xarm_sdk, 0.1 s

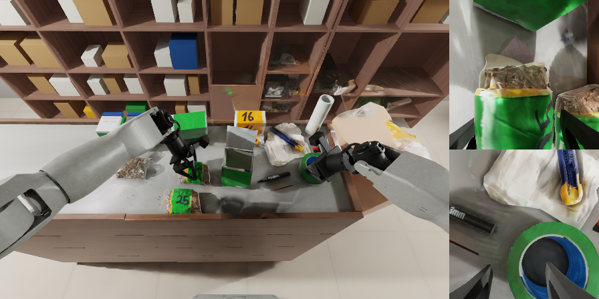R 531 -235 81, 39 32 -87, 64 -77 1, 49. L 532 168 41, -40 -45 -80, -89 -3 46, 69. Base. Camera 158 60 727, 56 0 -83, 0 -100 0
right.set_servo_cartesian([530.9, -234.8, 81.2, 179.7, -30.0, 40.0])
right.set_gripper_position(463)
left.set_servo_cartesian([531.8, 167.8, 40.8, 150.2, -22.6, -75.9])
left.set_gripper_position(652)
base.move(0.0, 0.0, 0.0)

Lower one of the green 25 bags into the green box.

right.set_servo_cartesian([531.0, -235.1, 81.1, 179.6, -30.0, 40.0])
right.set_gripper_position(476)
left.set_servo_cartesian([532.0, 166.7, 44.8, 149.9, -23.0, -76.0])
left.set_gripper_position(662)
base.move(-0.1, 0.0, 0.0)
